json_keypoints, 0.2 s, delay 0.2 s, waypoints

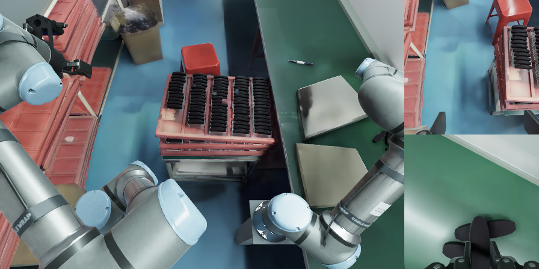R 498 -906 47, 0 -22 -97, -86 -50 11, 24. L 373 363 404, 45 -1 -89, -1 -100 1, 88. Camera -130 -41 936, 48 1 -88, 1 -100 -1
{"right": {"points": [497.9, -878.9, 164.3, 517.4, -894.5, 44.8, 479.2, -916.7, 49.7]}, "left": {"points": [318.8, 364.6, 510.7, 372.4, 309.4, 404.1, 373.1, 416.9, 403.0]}}

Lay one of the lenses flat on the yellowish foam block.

{"right": {"points": [420.9, -806.0, 214.6, 431.4, -819.5, 95.4, 416.9, -833.9, 97.5]}}
